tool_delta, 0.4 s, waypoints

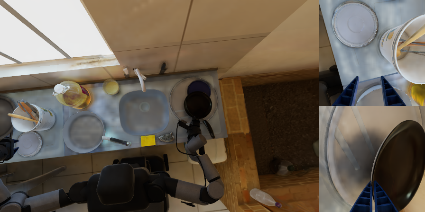R 253 1259 95, 14 78 61, 24 -63 74, 3. L -840 1063 -78, -21 96 18, 4 -17 98, 35. Camera 1453, 0 99 14, 100 0 0

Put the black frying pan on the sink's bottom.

R581492489504525454497 L500500500500500500501
